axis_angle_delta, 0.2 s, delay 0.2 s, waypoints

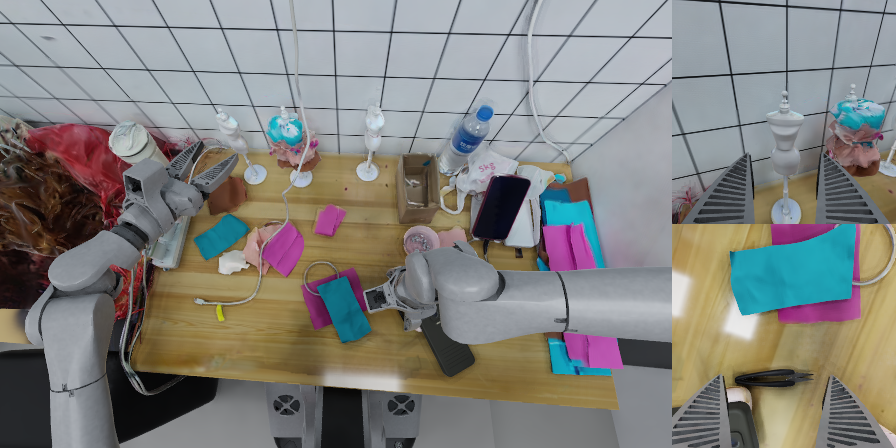R 225 -137 33, 0 0 -100, 97 25 0, 118. L 524 268 206, 87 -35 -34, -37 -93 0, 78. Base. Camera 141 -9 788, 34 3 -94, 0 -100 -3

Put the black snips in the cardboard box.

right position: -0.2 -0.4 -1.0; rotation: 0.91 -0.24 -0.33 0.3; gripper: 12.0
left position: 0.1 0.0 0.0; rotation: -0.46 0.80 -0.39 0.1; gripper: 8.0
base: 0.0 0.0 0.0
